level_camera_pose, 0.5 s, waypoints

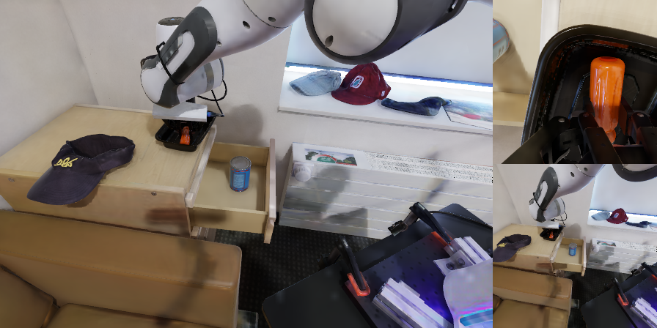R -171 457 654, -5 99 15, -100 -4 -5, 30. Camera 478, 4 66 75, 100 -6 0
R457614413495599515400496495030

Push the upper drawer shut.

R458614413496599515400496495047
